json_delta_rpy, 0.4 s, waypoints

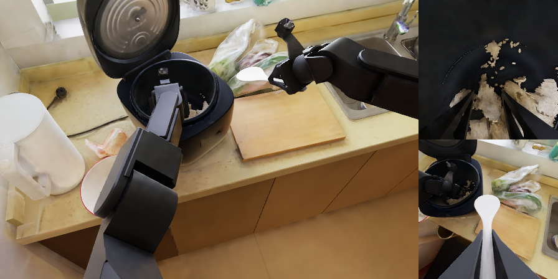R 557 -212 278, 59 29 -75, 41 -91 -3, 16. L 686 30 74, 42 -2 -91, -6 -100 -1, 50. Camera 113 71 773, 54 -15 -83, -27 -96 0

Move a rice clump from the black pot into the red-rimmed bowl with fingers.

{"right": {"position": {"x": -0.1, "y": 0.2, "z": -0.1}, "rotation": {"roll": 0.0, "pitch": 0.0, "yaw": 0.1}, "grip": 0.00}, "left": {"position": {"x": -3.0, "y": -1.5, "z": -5.1}, "rotation": {"roll": -0.2, "pitch": 0.4, "yaw": 0.0}, "grip": 0.49}}
